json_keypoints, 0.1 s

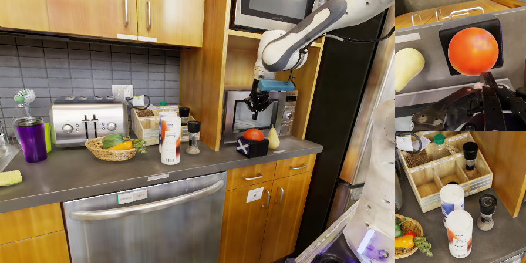R 498 -106 176, 17 -8 -98, 40 92 -1, 0. Camera -50 658 367, 74 -60 -29, -62 -79 5
{"arm": {"points": [478.3, -96.0, 294.3, 494.2, -114.9, 176.4, 502.3, -96.4, 176.3]}}

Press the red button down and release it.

{"arm": {"points": [479.5, -106.4, 295.5, 490.9, -122.5, 176.7, 498.7, -104.0, 176.7]}}
